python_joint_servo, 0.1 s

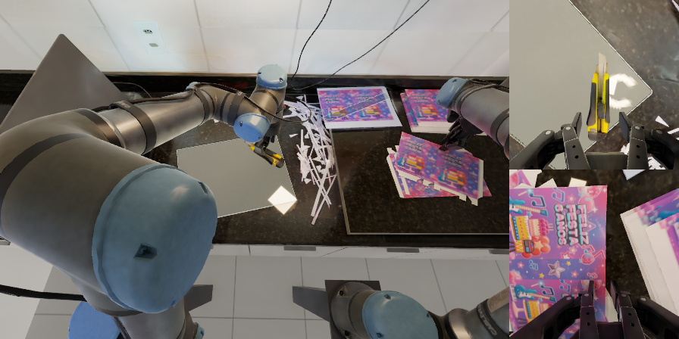R joints -115 -123 -88 -60 88 -90, 540 -711 64, -1 0 -100, 91 -42 -1, 28. L joints -112 -117 -98 -57 89 -81, 515 -49 71, -1 0 -100, 86 -51 0, 60. Camera 77 -9 771, 44 0 -90, 2 -100 0
right.servo_j([-2.010, -2.144, -1.543, -1.047, 1.542, -1.574])
right.gripper.move(0.028)
left.servo_j([-1.948, -2.035, -1.703, -0.996, 1.545, -1.416])
left.gripper.move(0.060)

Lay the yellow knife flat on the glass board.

right.servo_j([-2.009, -2.129, -1.528, -1.077, 1.542, -1.574])
left.servo_j([-1.948, -2.046, -1.710, -0.977, 1.545, -1.416])
